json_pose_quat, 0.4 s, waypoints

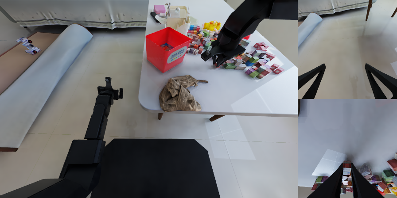R 587 -289 23, 9 -19 -98, 93 37 1, 19. L 602 270 -195, 84 7 -53, -1 -99 -15, 99. Base. Camera 220 24 320, 51 1 -86, 0 -100 -1
{"right": {"position": [0.587, -0.289, 0.023], "rotation": [0.090, 0.558, 0.823, -0.054], "gripper": 0.019}, "left": {"position": [0.602, 0.270, -0.195], "rotation": [0.063, -0.874, 0.038, -0.481], "gripper": 0.099}, "base": [0.000, 0.000, 0.000]}

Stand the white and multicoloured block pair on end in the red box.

{"right": {"position": [0.582, -0.287, 0.024], "rotation": [0.064, 0.554, 0.829, -0.046], "gripper": 0.013}}
